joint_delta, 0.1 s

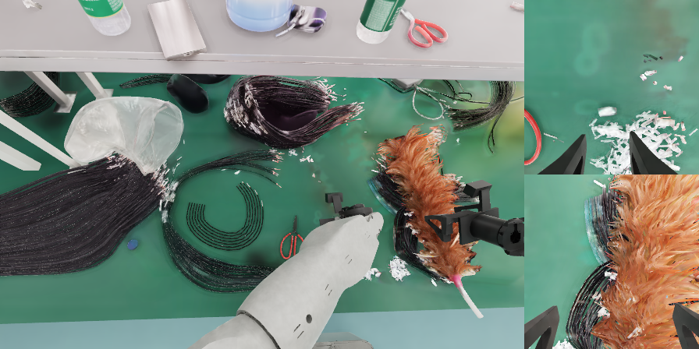R joints -39 -54 68 100 -91 -33 -38, 589 -215 168, 52 11 -85, 21 -98 0, 89. L joints 52 27 -88 -73 130 29 -59, 571 57 50, 7 -1 -100, 6 -100 1, 33. Torso joints -162. Base. Camera 450 295 758, 41 -5 -91, -4 -100 4

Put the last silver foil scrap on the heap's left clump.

R500500500500500500500501 L505497484510517486500501 B500500500
